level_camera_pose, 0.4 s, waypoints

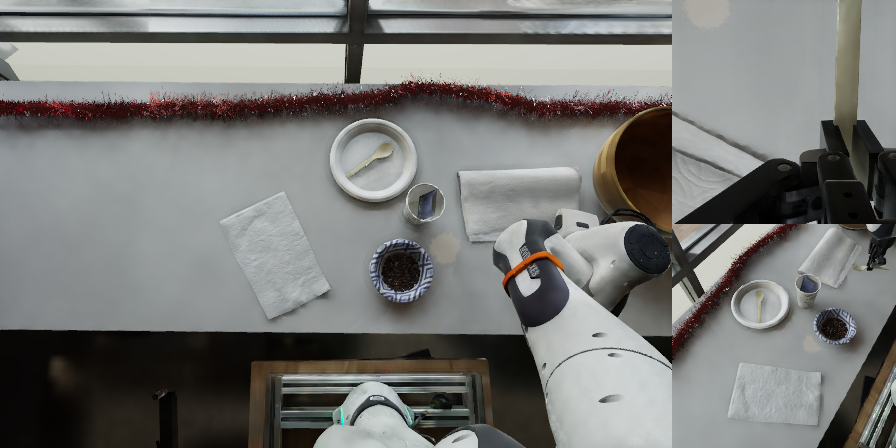R 411 840 67, -1 100 1, -83 0 -56, 10. Camera 940, 0 98 19, 100 0 0
R603710267499600501417500444010

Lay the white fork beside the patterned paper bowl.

R558706265500600500402500481000
